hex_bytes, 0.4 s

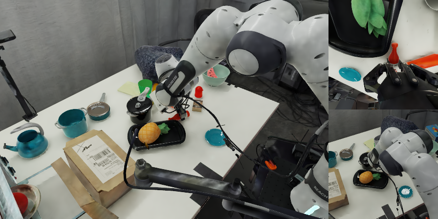R 82 733 835, 25 96 10, -39 0 92, 32. Camera 747, 0 64 77, 100 0 0

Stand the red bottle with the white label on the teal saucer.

6F18565F9800800800FFF
